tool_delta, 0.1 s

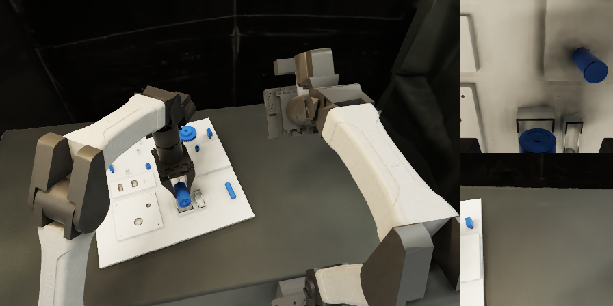R 135 512 487, -13 71 70, 98 0 18, 74. L -118 650 411, 3 100 -6, 94 -1 34, 29. Camera 716, 0 77 64, 100 0 0

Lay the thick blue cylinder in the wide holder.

R500500500500500500500 L501499507501500499471
